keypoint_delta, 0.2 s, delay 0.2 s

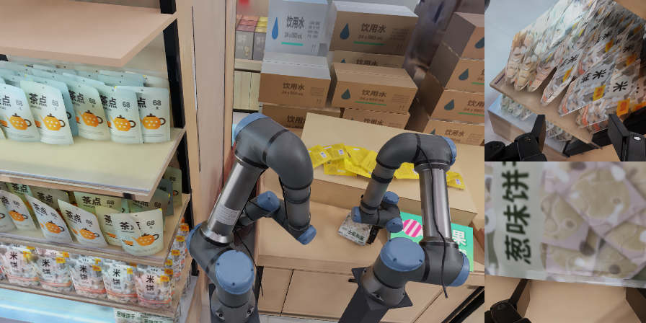R 759 1340 1020, 0 100 0, 50 0 86, 87. L -82 1013 760, -73 68 1, -29 -32 90, 60. Camera 1165, 3 64 77, 100 -5 0

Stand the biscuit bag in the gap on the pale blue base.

R497499520518500489481500515 L500500500
